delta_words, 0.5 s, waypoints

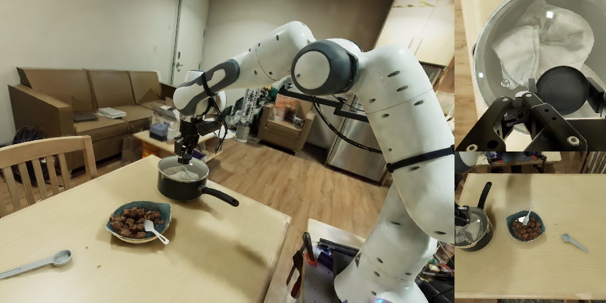R -87 433 844, 0 100 0, -42 0 -91, 56. Camera 572, 8 40 91, 98 -20 0

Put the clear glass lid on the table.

R right 1 up 43 tipaway 0 close 40
